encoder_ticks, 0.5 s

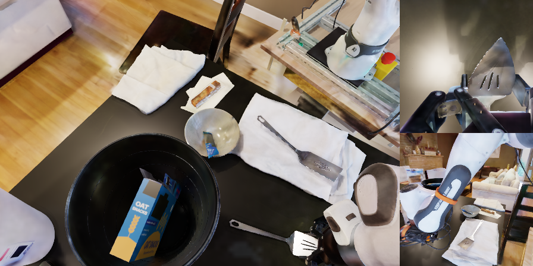R joints 37 41 -9 -105 -11 145 101, 585 275 18, 11 -18 -98, 87 49 1, 58. Camera 816 124 737, -30 -34 -89, -74 67 0
2466,2516,1942,858,1918,3699,3196,58

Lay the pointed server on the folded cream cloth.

2460,2317,1920,744,1910,3609,3174,18
